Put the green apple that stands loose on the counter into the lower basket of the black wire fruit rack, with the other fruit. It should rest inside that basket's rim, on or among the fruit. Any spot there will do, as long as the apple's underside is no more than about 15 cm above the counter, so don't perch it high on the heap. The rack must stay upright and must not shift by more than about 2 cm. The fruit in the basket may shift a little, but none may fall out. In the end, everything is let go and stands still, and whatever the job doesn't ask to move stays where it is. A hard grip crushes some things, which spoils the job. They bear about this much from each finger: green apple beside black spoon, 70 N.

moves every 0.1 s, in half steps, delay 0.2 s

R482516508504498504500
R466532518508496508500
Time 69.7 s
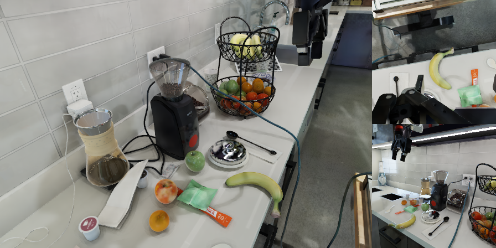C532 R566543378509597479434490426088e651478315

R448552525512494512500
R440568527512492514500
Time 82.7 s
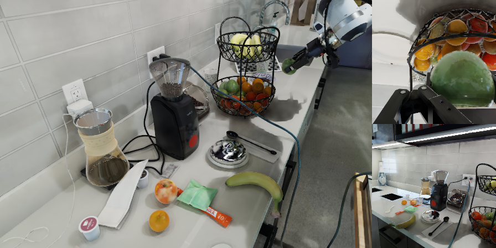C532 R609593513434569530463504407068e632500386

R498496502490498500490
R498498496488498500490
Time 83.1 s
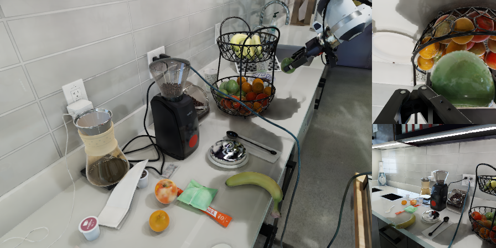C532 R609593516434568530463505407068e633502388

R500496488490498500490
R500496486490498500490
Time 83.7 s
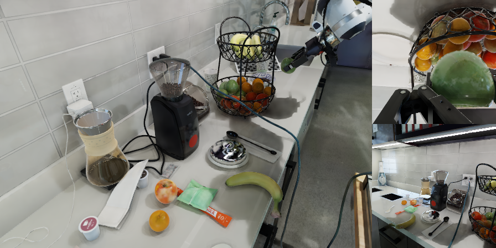C532 R609593515433569527464501407068e633502389

hold
hold
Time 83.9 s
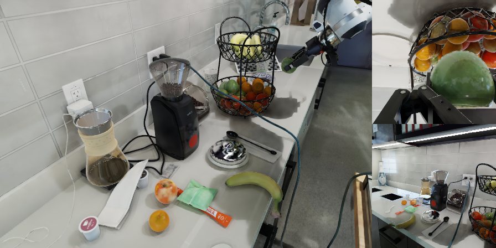C532 R609593515433570526464500407068e633502389

hold
hold
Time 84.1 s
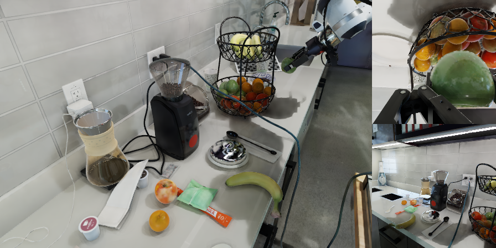C532 R609593515433570526464500407068e633502389

hold
hold
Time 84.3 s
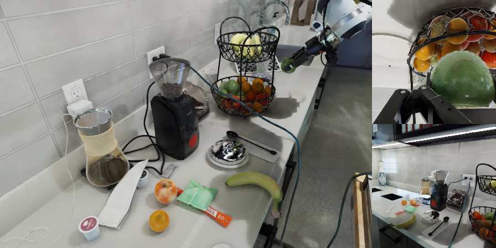C532 R609593515433570526464500407068e632502389

R480508522502502504490
R459516541502504506490
R455516547504506508490
R443520561506508510490
R437522571508510512490
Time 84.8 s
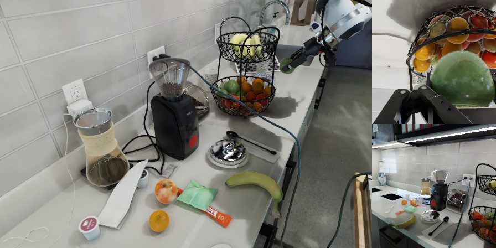C532 R606594516433570525464499407068e632503390

R433524581508510512490
R427528581508510510490
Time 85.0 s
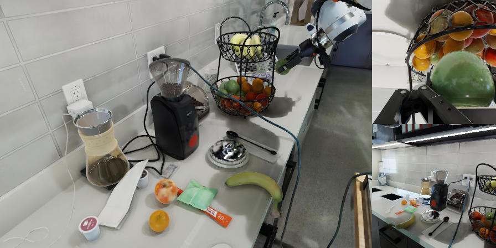C532 R602596518432568526464499407068e631506392

R423530581508510510490
R433526571508510510490
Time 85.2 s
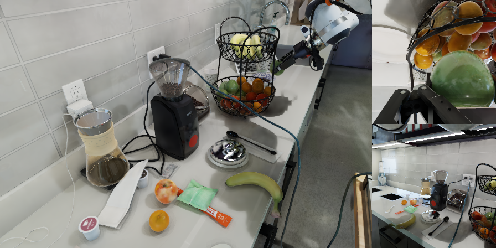C532 R597597522430567527463499407068e630510394

R433526567506510508490
R431528565506510508490
